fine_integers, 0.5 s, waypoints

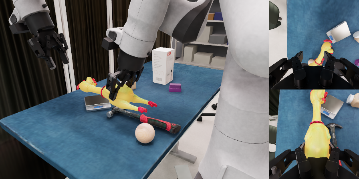R 345 246 147, 38 -2 -93, -2 -100 1, 57. L 554 314 227, -36 -12 -92, 30 -95 1, 58. Camera -26 668 390, 55 -74 -38, -80 -60 0
34545,24639,14663,30680,-352,6019,5732,55388,31446,22711,29840,4609,-5891,5774

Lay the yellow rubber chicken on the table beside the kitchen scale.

39754,26936,15204,31078,3445,6010,1695,55382,31446,22767,29830,4597,-5870,5800
